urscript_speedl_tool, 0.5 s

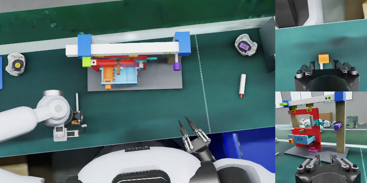R 162 1136 87, -45 23 86, 89 6 45, 26. L -245 1231 98, 0 100 -2, -100 0 -6, 43. Camera 1273, 0 99 17, 100 0 0

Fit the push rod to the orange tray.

speedl(in_tool([0.000, 0.000, 0.000, 0.00, 0.00, 0.00]), a=5) # right
rq_move(179) # right
speedl(in_tool([0.001, 0.001, 0.036, 0.00, 0.00, 0.00]), a=5) # left
rq_move(133) # left
